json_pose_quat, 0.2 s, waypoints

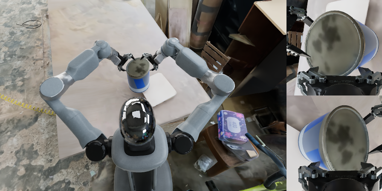R 590 -70 1074, 31 50 -81, 50 64 58, 101. L 597 34 1072, 28 -51 -81, -45 68 -58, 101. Camera -190 -9 1937, 52 -3 -86, -7 -100 -1
{"right": {"position": [0.590, -0.070, 1.074], "rotation": [0.073, 0.301, 0.902, 0.299], "gripper": 0.101}, "left": {"position": [0.597, 0.034, 1.072], "rotation": [0.065, -0.268, 0.914, -0.298], "gripper": 0.101}}

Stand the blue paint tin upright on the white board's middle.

{"right": {"position": [0.581, -0.083, 1.091], "rotation": [0.073, 0.281, 0.902, 0.319]}, "left": {"position": [0.584, -0.021, 1.092], "rotation": [0.062, -0.257, 0.909, -0.323]}}
